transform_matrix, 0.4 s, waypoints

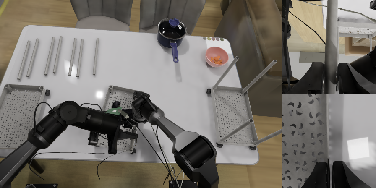R 340 -44 59, 12 -2 -99, -15 -99 0, 2. L 205 -16 296, 2 -83 -56, 100 2 0, 13. Camera -3 -2 919, 48 -4 -88, 5 -100 8
right matrix: 0.983 -0.145 0.116 0.340 -0.144 -0.989 -0.016 -0.044 0.117 -0.001 -0.993 0.059; gripper: 0.002
left matrix: -0.010 1.000 0.016 0.205 0.560 0.019 -0.828 -0.016 -0.828 0.001 -0.561 0.296; gripper: 0.013

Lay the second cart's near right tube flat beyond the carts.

right matrix: 0.985 -0.147 0.093 0.337 -0.144 -0.989 -0.034 -0.048 0.097 0.020 -0.995 0.054; gripper: 0.000
left matrix: 0.140 0.984 0.113 0.228 0.647 -0.004 -0.763 0.009 -0.750 0.180 -0.637 0.304; gripper: 0.000
